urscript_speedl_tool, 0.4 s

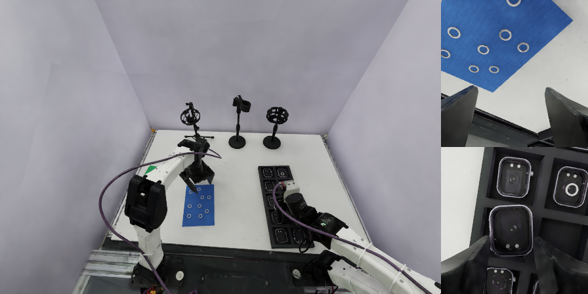R 244 746 294, -12 72 69, 98 0 18, 44. L -105 727 404, -5 100 4, 77 1 63, 70. Camera 832, -2 75 66, 100 3 0

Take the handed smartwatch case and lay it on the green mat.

speedl(in_tool([0.034, -0.240, 0.080, 0.52, -0.13, -0.57]), a=5) # right
rq_move(255) # right
speedl(in_tool([-0.096, 0.067, -0.017, 0.03, -0.44, -0.05]), a=5) # left
rq_move(54) # left
